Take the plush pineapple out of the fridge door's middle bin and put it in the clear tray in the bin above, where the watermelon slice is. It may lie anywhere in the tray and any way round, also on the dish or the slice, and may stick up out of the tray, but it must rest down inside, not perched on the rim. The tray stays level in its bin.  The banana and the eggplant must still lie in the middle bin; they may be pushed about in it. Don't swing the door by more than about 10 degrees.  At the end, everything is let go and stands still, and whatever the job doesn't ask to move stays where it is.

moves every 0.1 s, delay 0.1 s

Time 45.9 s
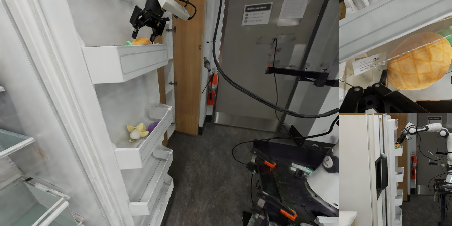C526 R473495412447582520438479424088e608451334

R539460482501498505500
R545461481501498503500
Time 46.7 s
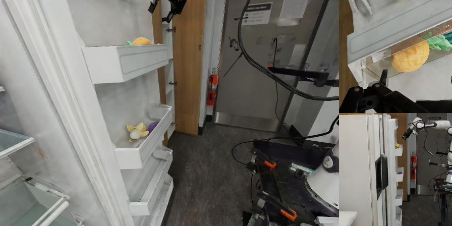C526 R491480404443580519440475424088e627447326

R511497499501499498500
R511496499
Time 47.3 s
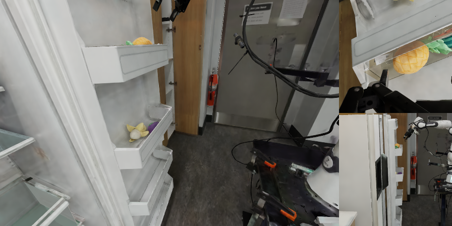C526 R495479403444580518440475424088e630447325

R503499503
R502499503
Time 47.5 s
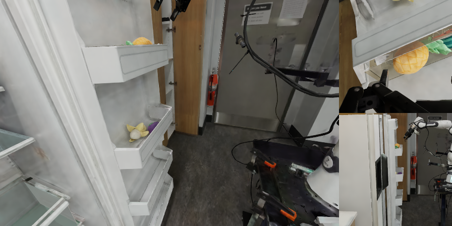C526 R495479402444580518440475424088e631447325

R501499503
R500499502
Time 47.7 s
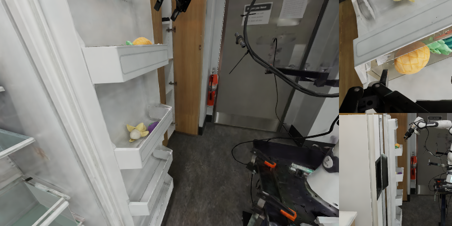C526 R496479403444581519440476424088e631447325

hold
R499498500
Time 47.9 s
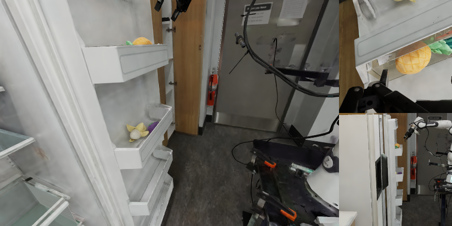C526 R496479403444581519440476424088e631447325

R498498500
R499498500
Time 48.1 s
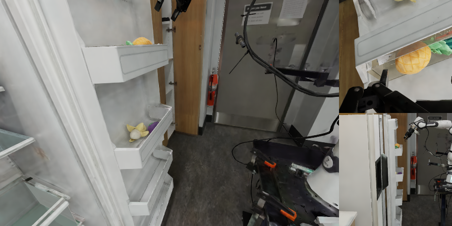C526 R496479403444581519440477423088e631447325

R499498501
R499498501
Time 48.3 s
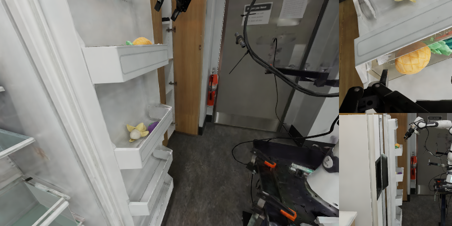C526 R496479403444581519440477423088e631447325

R499499501
hold
hold
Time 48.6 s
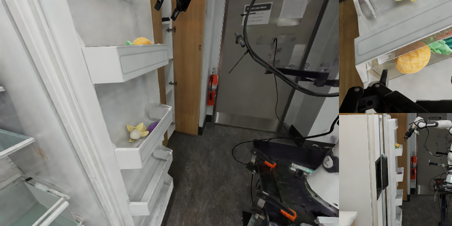C526 R496478403444581519440477423088e631447325

hold
hold
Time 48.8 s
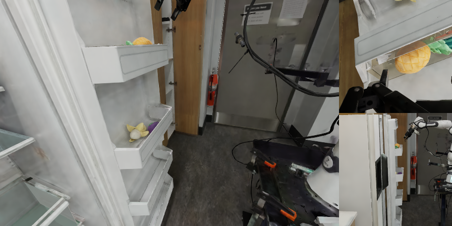C526 R496478403444581519440477423088e631447325

hold
hold
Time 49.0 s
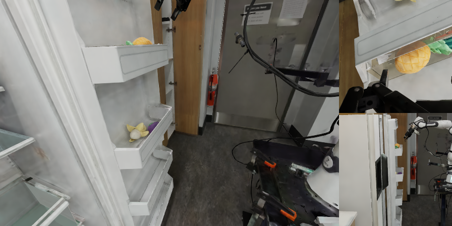C526 R496478403444581519440477423088e631447325

hold
hold
